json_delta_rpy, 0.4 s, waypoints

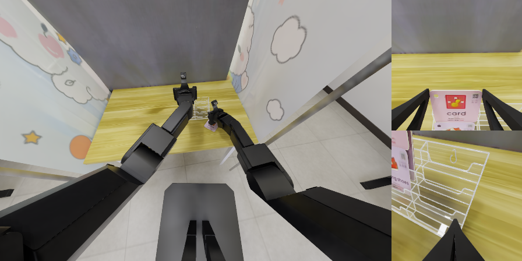R 673 -54 35, 74 44 -50, 51 -86 0, 0. L 738 92 162, 90 10 -42, 11 -99 0, 78. Base. Camera 217 23 596, 50 1 -86, 1 -100 -1

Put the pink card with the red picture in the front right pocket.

{"right": {"position": {"x": -4.9, "y": -15.0, "z": 20.0}, "rotation": {"roll": -1.5, "pitch": 3.1, "yaw": -0.9}}, "left": {"position": {"x": -14.9, "y": -15.1, "z": 10.0}, "rotation": {"roll": 1.1, "pitch": -2.2, "yaw": 0.4}, "grip": 0.75}, "base": {"forward": -0.3, "left": 0.0, "turn_left": 0.0}}
